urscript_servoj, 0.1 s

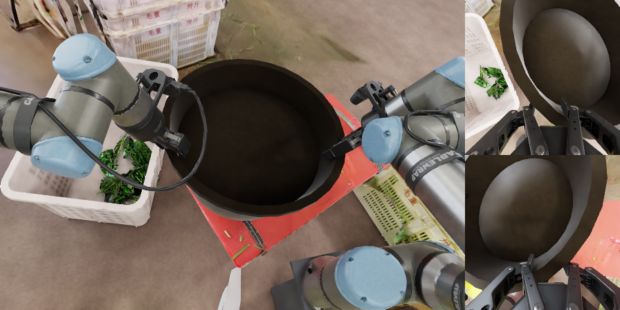R joints -94 -64 -134 -68 113 -30, 299 -409 247, 11 38 -92, 46 -84 -30, 62. L joints -111 -85 -118 -58 71 17, 354 -11 262, 3 -38 -92, -63 -72 28, 59. Camera -2 -3 857, 46 -21 -86, -21 -97 12
servoj([-1.6334, -1.1175, -2.3436, -1.1949, 1.9711, -0.5190]) # right
rq_move(74) # right
servoj([-1.9290, -1.4875, -2.0654, -1.0083, 1.2339, 0.2910]) # left
rq_move(84) # left

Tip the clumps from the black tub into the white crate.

servoj([-1.6760, -1.1156, -2.3561, -1.1997, 1.9806, -0.5605]) # right
rq_move(192) # right
servoj([-1.9642, -1.5008, -2.0826, -0.9782, 1.2385, 0.2497]) # left
rq_move(193) # left
